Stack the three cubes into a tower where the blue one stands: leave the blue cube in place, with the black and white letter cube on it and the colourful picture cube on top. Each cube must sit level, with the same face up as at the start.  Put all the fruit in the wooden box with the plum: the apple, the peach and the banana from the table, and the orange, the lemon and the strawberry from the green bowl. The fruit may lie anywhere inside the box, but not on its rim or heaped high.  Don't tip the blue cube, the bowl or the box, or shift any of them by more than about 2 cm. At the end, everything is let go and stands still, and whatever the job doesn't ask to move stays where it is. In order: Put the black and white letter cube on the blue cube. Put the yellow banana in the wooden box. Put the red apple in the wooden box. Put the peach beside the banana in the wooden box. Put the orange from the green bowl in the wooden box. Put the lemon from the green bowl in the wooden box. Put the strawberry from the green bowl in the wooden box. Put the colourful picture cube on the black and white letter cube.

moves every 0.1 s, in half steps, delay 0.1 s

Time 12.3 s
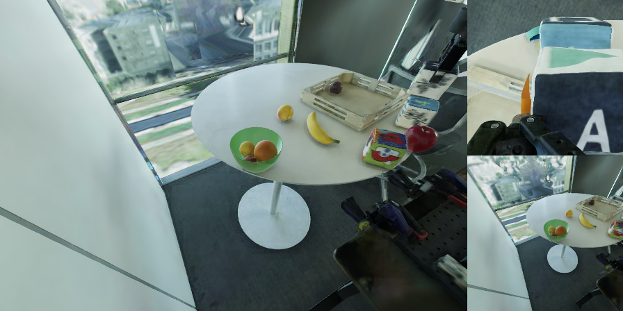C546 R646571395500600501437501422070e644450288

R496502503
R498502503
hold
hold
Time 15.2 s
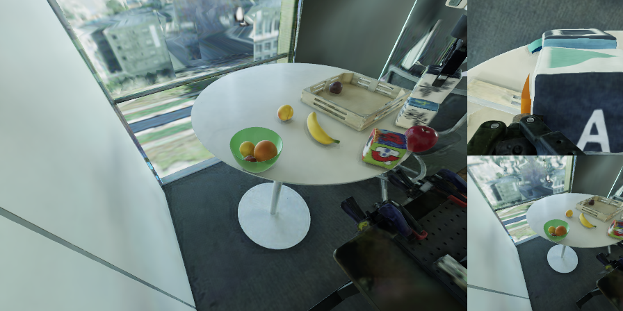C546 R649574394501600499435500424070e643450290

R506526494
R504524493
R504518493
R503512495
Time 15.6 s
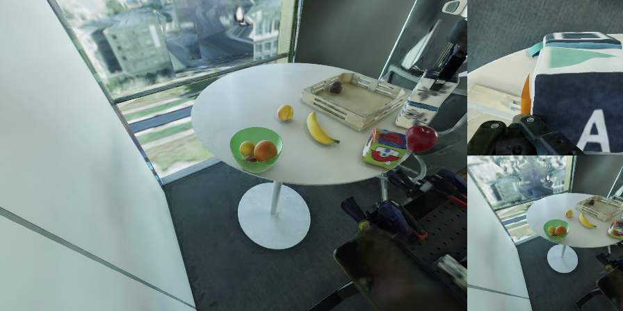C546 R650577393502600499436500424070e643451292

R503508495
R501506494
R501504494
R501504494
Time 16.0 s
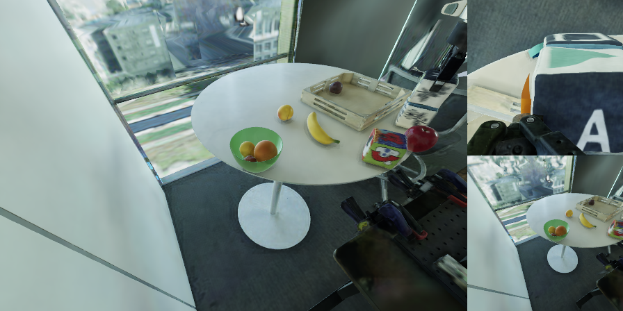C546 R650577393502600499436500423070e643451292

R501504494
R498502495
R496500495
R495496497
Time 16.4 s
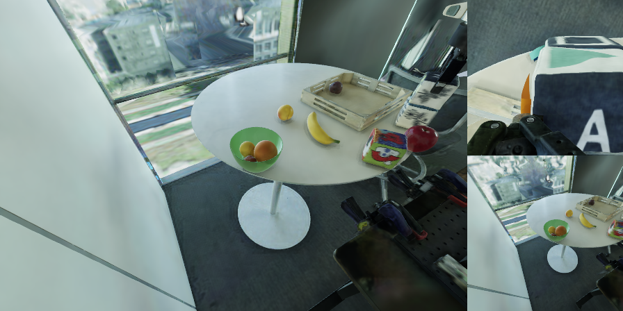C546 R651579393501600500436501423070e643451292

R494494499
R494494499
R497496498
hold
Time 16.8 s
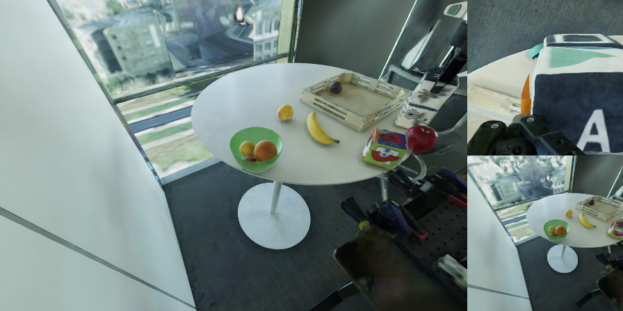C546 R650578393500600500436500423070e643451291

hold
hold
hold
hold
R500500500498502499519
